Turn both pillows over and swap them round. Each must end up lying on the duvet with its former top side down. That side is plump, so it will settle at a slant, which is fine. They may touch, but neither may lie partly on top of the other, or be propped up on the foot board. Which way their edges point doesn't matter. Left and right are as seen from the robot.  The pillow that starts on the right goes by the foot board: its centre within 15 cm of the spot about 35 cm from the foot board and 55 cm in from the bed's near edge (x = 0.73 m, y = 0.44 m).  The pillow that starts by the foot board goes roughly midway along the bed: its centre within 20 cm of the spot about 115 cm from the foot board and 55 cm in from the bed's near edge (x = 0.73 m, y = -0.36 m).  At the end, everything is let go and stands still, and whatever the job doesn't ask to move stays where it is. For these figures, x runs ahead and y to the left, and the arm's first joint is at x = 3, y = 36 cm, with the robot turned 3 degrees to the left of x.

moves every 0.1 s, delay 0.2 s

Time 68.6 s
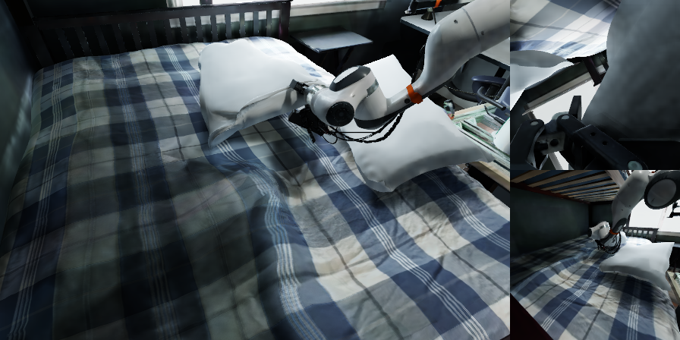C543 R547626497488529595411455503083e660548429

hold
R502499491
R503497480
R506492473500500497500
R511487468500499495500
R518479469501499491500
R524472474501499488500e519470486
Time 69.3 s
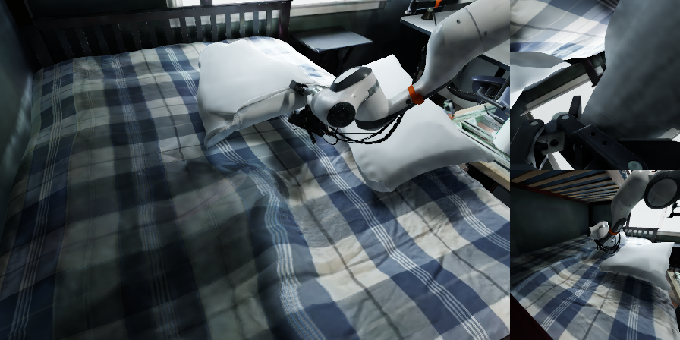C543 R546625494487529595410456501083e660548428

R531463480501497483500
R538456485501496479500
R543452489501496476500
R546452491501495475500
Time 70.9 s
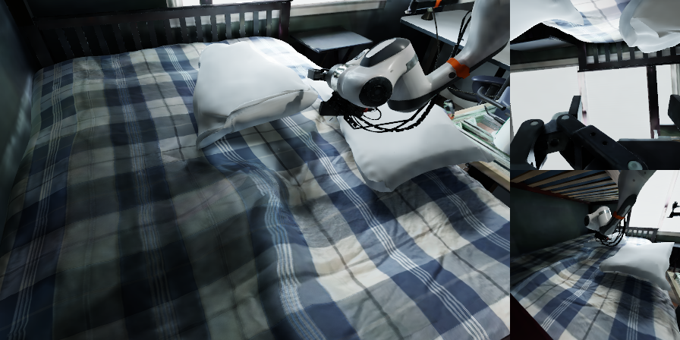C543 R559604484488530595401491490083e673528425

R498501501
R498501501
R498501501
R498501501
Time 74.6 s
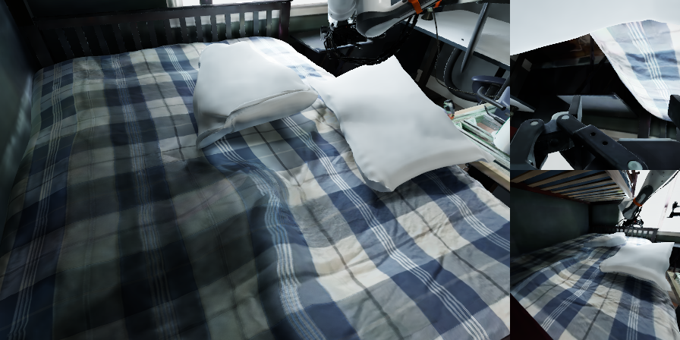C543 R587603557527570567404525512083e673520463

R510526535491501495500
R510526536491501495500
R510526536491501495500
R504519525493500497500
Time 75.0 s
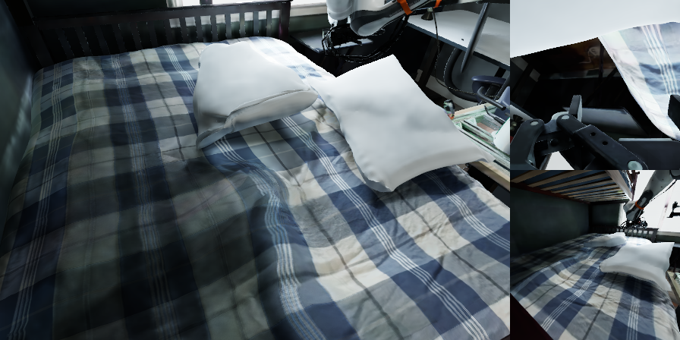C543 R594610568532573560406531513083e671524469

R505519525493500497500
R506520525493501496500
R510522529492501496500
R506518524493501497500
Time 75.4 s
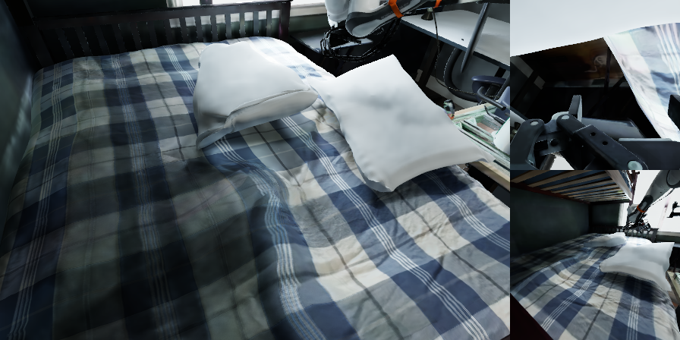C543 R599616577537575555407536513083e669528476

R507520526493501497500
R507521528492501496500
R508522529492501496500
R504519525493500497500
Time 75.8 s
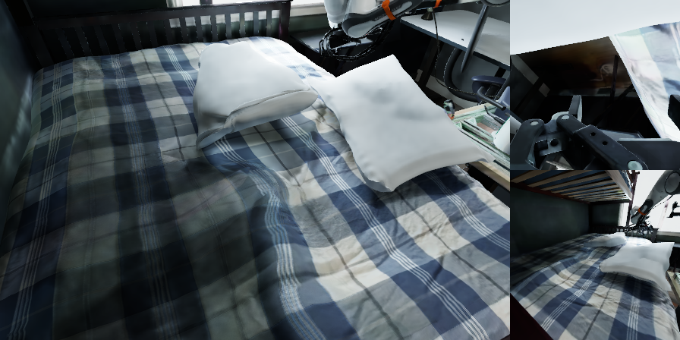C543 R604622586541577549409540513083e667533482

R503518523494500498500
R501515518494499498500
R499513515494499498500
R498511513495499498500
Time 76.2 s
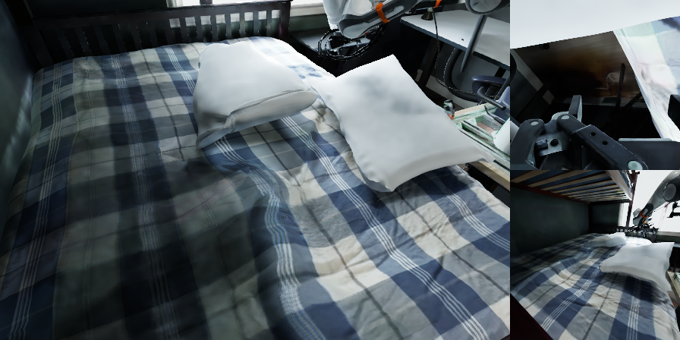C543 R609627594544578544411544513083e666540488

R497510511496499499500
R496510509496499499500
R496509508496499499500
R496508507496499499500
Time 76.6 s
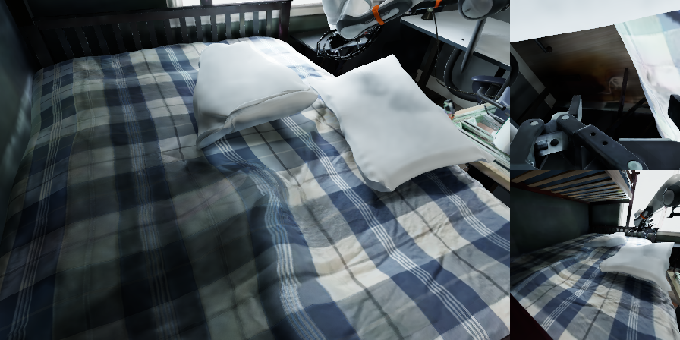C543 R611629598546578542412546513083e666544492

R496508507496499500500
R495508507496499500500
R494507504497499500500
R493505502497498500500
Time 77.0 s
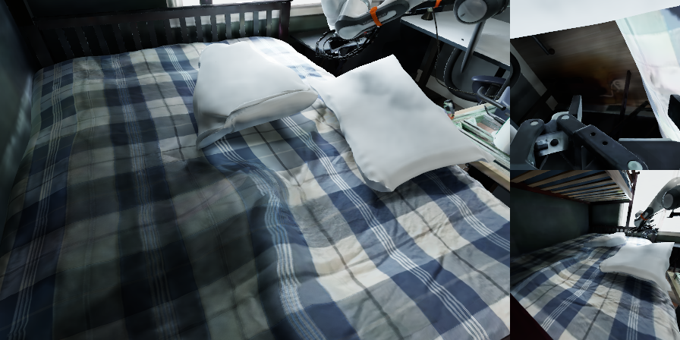C543 R613631600548578540413547513083e666547494

R492504500497498500500
R492503498497498500500
R492503498497498500500
R493503498498498501500
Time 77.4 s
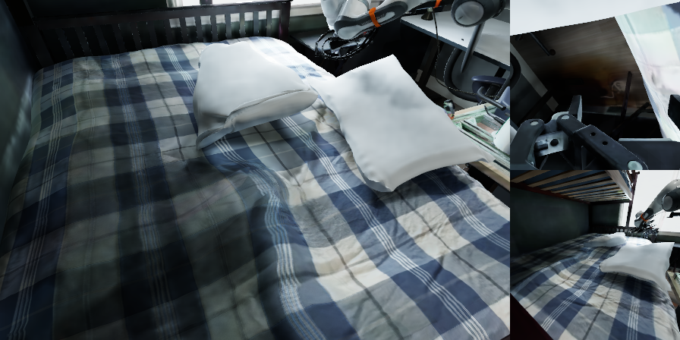C543 R613632602548578539413548513083e666549495

R494503499
R497502500
R498501501
hold
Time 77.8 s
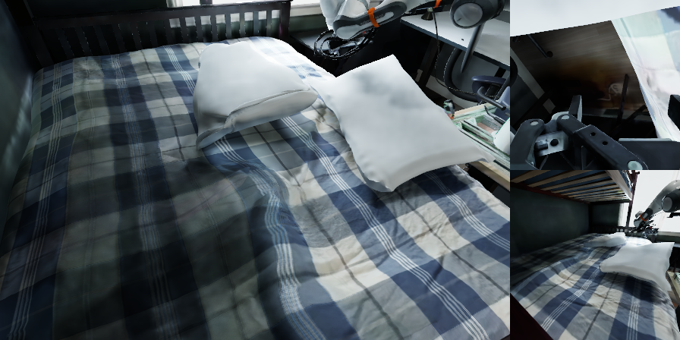C543 R611632601547579538412547510083e666550496

R500499502
R501499502
hold
hold
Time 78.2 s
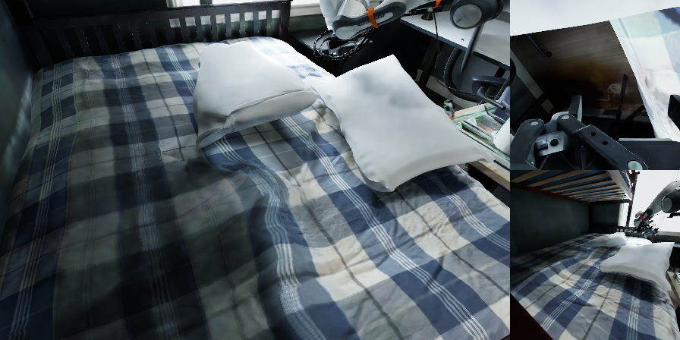C543 R611632601547579538412547510083e666551496

hold
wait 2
R499515502
R499530504
R499532505
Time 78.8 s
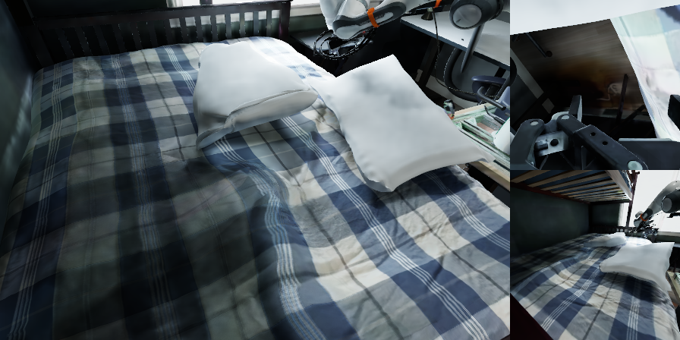C543 R611633601547579538412547510083e666551496

R500539505
R499541506501500501500
R500539502
R500537498
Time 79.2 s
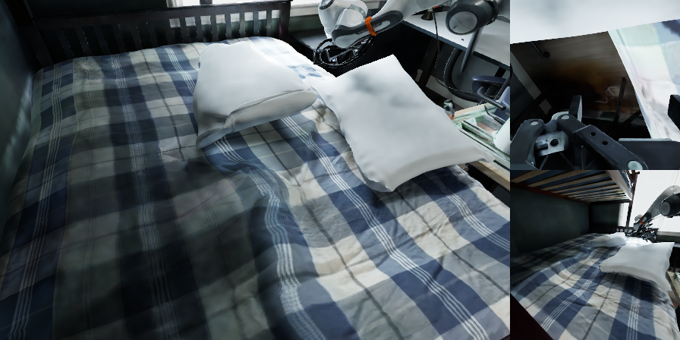C543 R611642601548579539413548508083e665556497

R503528490
R505520483
R510511474500503502500
R515504468500504501500
